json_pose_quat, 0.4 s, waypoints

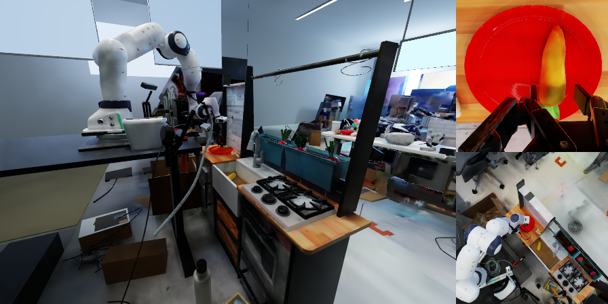R 588 155 151, 21 1 -98, -3 100 1, 52. Camera 147 -1038 488, 37 88 -29, 92 -39 0
{"arm": {"position": [0.588, 0.155, 0.151], "rotation": [0.105, -0.013, 0.994, 0.004], "gripper": 0.052}}

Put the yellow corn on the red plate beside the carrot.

{"arm": {"position": [0.566, 0.102, 0.192], "rotation": [0.088, -0.077, 0.993, 0.003]}}
